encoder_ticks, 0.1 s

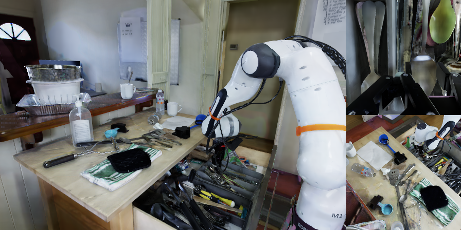R joints -13 27 -14 -130 13 154 -45, 457 -256 -131, -3 0 -100, -11 99 0, 40. Camera 15 626 464, 64 -71 -30, -74 -67 2
1896,2358,1887,574,2200,3802,1539,40

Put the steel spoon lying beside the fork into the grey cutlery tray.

1876,2381,1902,606,2215,3810,1516,0
